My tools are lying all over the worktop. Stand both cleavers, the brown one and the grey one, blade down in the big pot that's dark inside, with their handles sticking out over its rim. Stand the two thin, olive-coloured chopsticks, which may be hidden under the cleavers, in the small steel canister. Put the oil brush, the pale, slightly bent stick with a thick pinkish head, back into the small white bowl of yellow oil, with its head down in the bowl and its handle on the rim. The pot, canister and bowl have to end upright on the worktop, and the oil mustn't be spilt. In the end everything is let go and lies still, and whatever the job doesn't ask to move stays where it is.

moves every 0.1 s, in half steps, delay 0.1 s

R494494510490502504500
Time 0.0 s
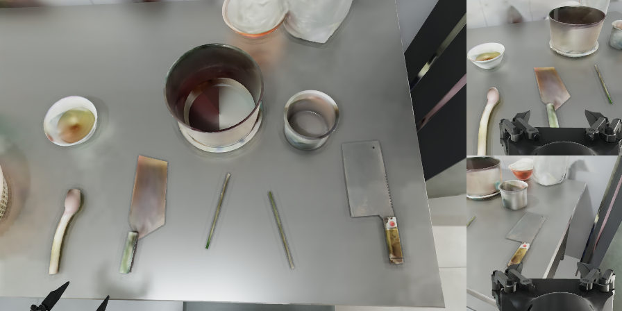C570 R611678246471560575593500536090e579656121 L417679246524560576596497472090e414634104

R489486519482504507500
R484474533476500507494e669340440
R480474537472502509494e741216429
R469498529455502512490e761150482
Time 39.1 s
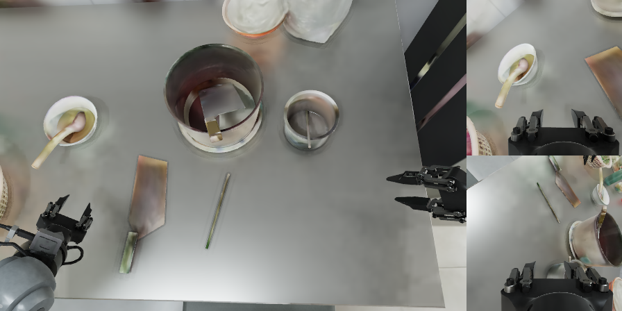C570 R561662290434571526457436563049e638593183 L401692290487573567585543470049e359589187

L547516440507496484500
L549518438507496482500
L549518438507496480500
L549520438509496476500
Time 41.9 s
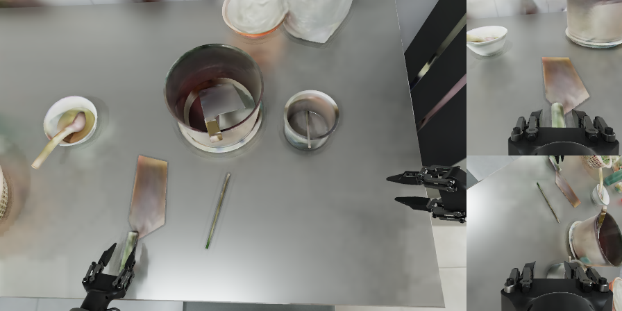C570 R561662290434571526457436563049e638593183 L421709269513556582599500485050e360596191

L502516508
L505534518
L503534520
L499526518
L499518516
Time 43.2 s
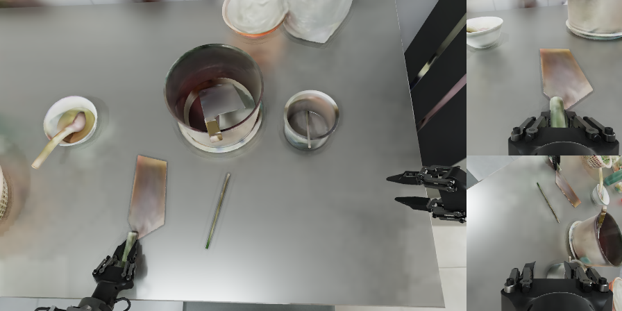C570 R561662290434571526457436563049e638593183 L422718273513556582599500485023e362600197

L500466502
L502446506496496498490
L506432510494494498490
L509412514490490498490
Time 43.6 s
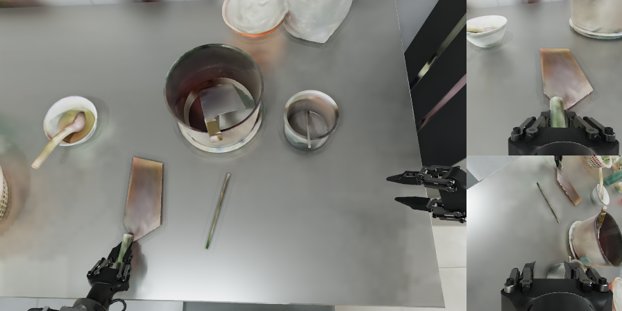C570 R561662290434571526457436563049e638593183 L421711272509562578599500489023e360596190

L511402512486488497490
L513396515488488497490
L513400515488488497490
L513434515496494496490
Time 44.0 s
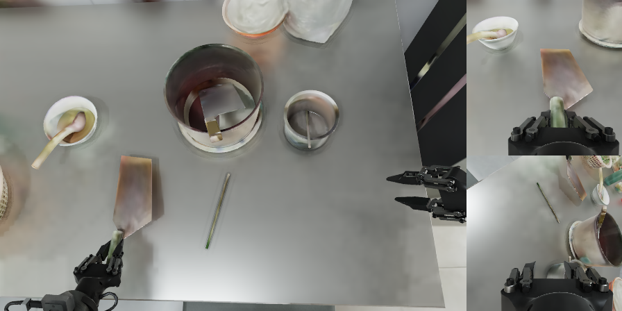C570 R561662290434571526457436563049e638593183 L421693272502572569600499499023e358592178

L511466516
L502492506
L502494504
L502494506
L502494506
L502494506
L502494504
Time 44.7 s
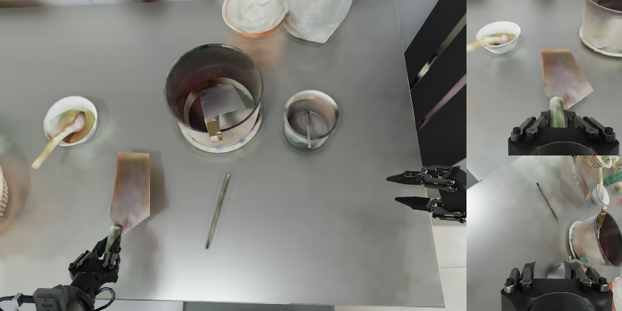C570 R561662290434571526457436563049e638593183 L422691273502572570600498499023e358591176

L502496502
hold
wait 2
L513474511496498500490
L527450523494496500490
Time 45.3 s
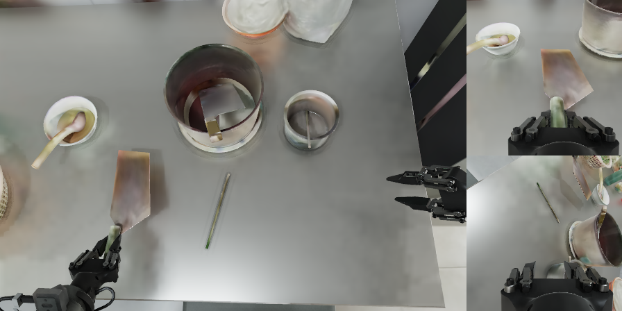C570 R561662290434571526457436563049e638593183 L423688274501573568600498501023e358591179

L548422540496496500490
L552416540494496500490
L556406543494498500490
L556402545494496500490
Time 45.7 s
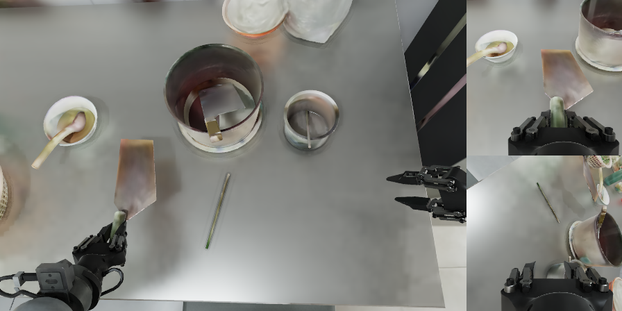C570 R561662290434571526457436563049e638593183 L433672281498578563600498505023e360589192

L556402549494496500490
L555404551494494500490e530484593
L557410557494494502490e541482600
L567422559492494500490
